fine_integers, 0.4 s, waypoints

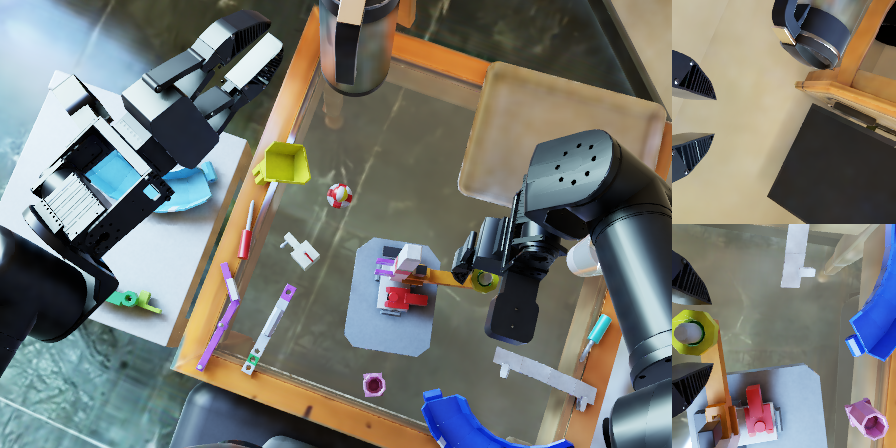R 344 -139 91, -19 2 -98, -5 100 3, 49. L 444 179 429, 89 -45 1, 17 36 92, 29. Camera 172 16 1086, 18 6 -98, 31 -95 0
34441,-13890,9058,805,-29506,-386,4850,44353,17931,42910,11523,10874,5447,2859

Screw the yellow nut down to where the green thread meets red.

34515,-13714,9338,13138,-26654,861,4856,44362,17910,42913,11534,10873,5444,2958
